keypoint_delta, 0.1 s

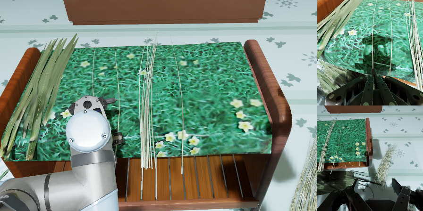R 323 418 375, 2 88 48, 100 1 -5, 88. L -190 653 524, -15 82 55, 97 1 26, 2. Camera 662, -3 70 72, 100 5 0

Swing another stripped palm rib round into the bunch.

R500500500495500500504500500 L530469510496500500505500502
